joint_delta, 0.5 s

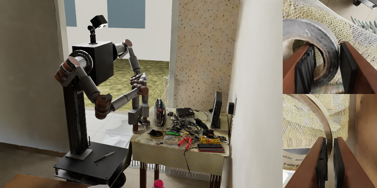R joints -40 55 36 -101 60 103 65, 391 -275 81, -1 -1 -100, -2 -100 1, 7. L joints -130 -115 154 -58 -27 95 76, 379 -51 35, -1 0 -100, -42 91 0, 24. Camera 933 -1683 876, -32 88 -34, 94 34 0

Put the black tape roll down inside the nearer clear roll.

R500500500500500500500493 L502500502505501493506476
